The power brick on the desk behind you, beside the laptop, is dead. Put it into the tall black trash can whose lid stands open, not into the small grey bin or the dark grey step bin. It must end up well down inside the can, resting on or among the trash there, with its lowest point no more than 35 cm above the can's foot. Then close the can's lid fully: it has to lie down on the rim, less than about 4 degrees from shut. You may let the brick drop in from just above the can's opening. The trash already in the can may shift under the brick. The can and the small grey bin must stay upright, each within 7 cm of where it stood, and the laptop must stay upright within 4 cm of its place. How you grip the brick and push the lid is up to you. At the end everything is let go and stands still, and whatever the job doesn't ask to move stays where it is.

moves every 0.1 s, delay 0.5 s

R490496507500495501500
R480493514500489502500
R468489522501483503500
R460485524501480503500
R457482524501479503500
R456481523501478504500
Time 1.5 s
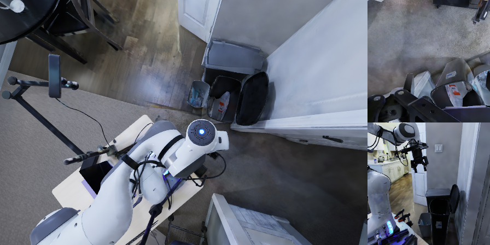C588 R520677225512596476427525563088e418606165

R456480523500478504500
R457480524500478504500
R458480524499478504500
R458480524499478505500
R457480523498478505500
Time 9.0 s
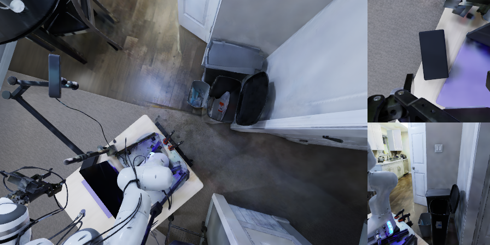C588 R324707183512596525590500457088e430606153

R494528504500496501500
R494528503500497501500
R494526504501497501500
R494523504501497501500
R494519504501497502500
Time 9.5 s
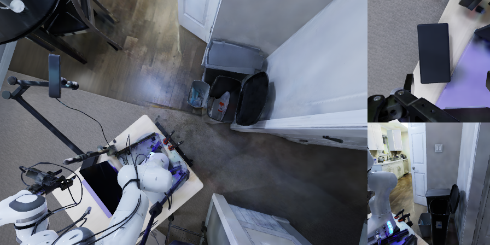C588 R325724183511597523593499462088e425608152

R494516504
R494513504
R494512503
R494512503
R494513503
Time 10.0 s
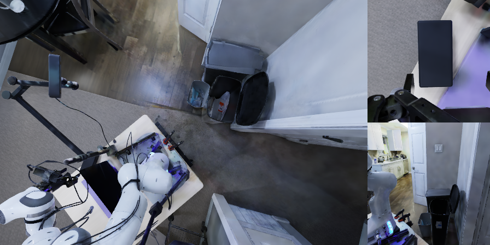C588 R325732183510597524594498465088e422611150

R495511504
R495508504
R495506504
R494504503
R494504503
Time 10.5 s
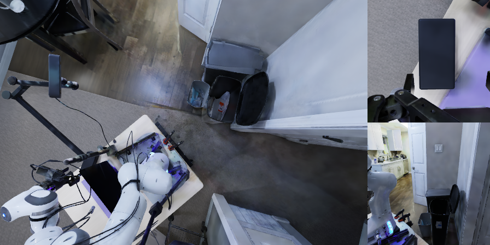C588 R325736183510597524594499466088e420612149

R495503503
R497502502
R498501500
hold
R499499499
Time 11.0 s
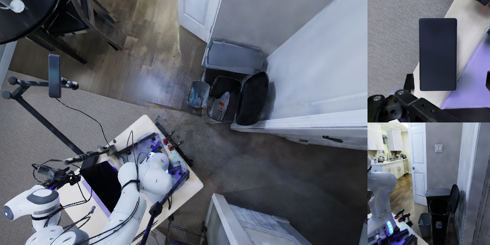C588 R324738183509597524594499466088e419613148

R499498499
R499498499
R499498499
R499498499
hold
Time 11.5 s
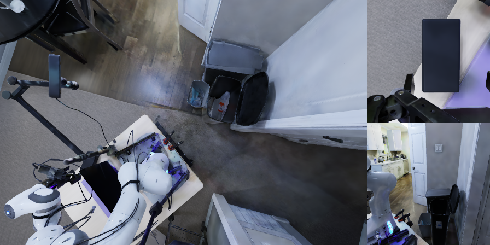C588 R324739184508597524594500467088e419614147

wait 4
R502514502
R503529503
R504539505
R504546508501501500500
R504549510
R504544510
R503538509
R502529508
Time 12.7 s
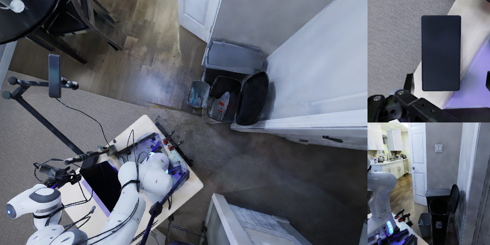C588 R323742183508597523594500467088e417615147

R501523506
R500520505
R500519505
R499519505
R499520505
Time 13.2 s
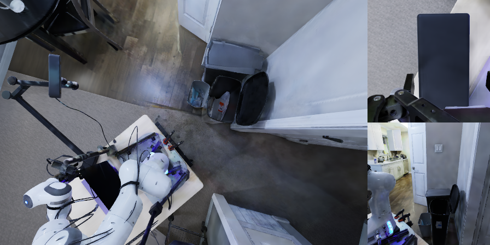C588 R325757186510597524594499465088e410622144

R499518504
R498517504
R497512502
R496507501
R496504500500500501460
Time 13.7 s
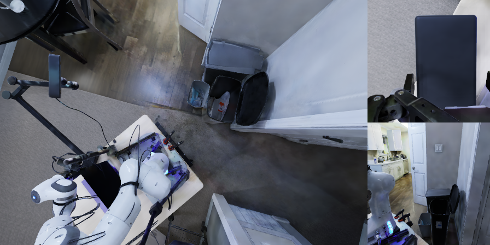C588 R326764188510597524594499465088e406626143

R496502499500500501460
R496502499500500501460
R498502499500500500460
R498502499500500500460
R498502499500500500460
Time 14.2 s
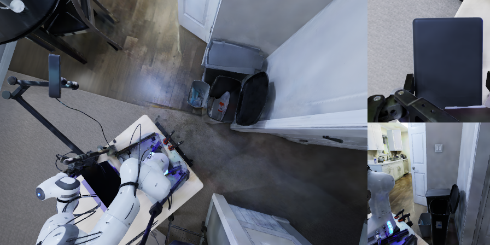C588 R327769189510596524594499465086e404628143

R498502499
R498502499
R499502499
R499502499
R498488498
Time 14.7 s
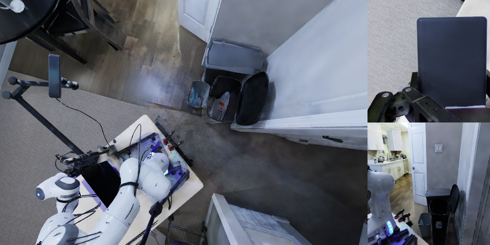C588 R326769189510597524594499465076e404628143

R497474498
R496454497500501500490
R497436498500503500490
R500419496498507500490
R504410493496511500490
R508430493495510499490
R511429493495512499490
R513427495495514499490
